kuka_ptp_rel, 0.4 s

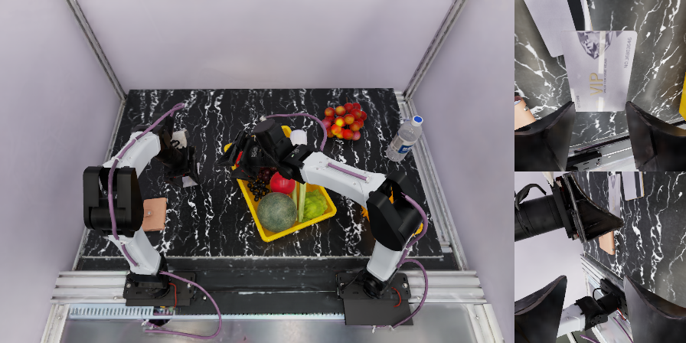R joints 46 102 76 -8 -17 70, 291 112 194, 34 77 -54, -7 -55 -83, 59. L joints -3 101 71 -52 16 -7, 310 245 77, 13 -27 -95, 5 -96 28, 53. Camera -172 14 963, 50 1 -86, 0 -100 -1

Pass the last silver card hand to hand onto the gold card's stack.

R: PTP_REL {A1 0.16, A2 -0.08, A3 -0.06, A4 0.17, A5 0.21, A6 0.08}
R: GRIP(60.3)
L: PTP_REL {A1 -2.49, A2 4.71, A3 4.04, A4 -0.54, A5 -8.25, A6 -5.48}
L: GRIP(46.7)
